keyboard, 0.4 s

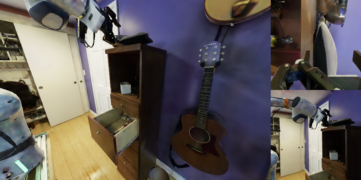R -93 -158 553, 45 18 87, 8 -98 15, 76. Camera 489, 0 30 96, 100 0 0

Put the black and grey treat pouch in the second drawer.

> d12 f14 w25 i4 q1 l2 x1
